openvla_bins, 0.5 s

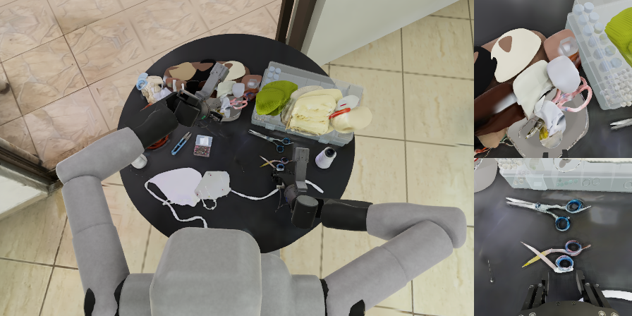R 154 48 1153, -13 -37 92, 97 12 19, 37. L -72 -153 1171, 26 -4 96, 84 51 -20, 18. Camera 1147, 1 -30 -95

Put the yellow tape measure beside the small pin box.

128 114 104 104 127 128 136 130 127 129 118 114 109 65
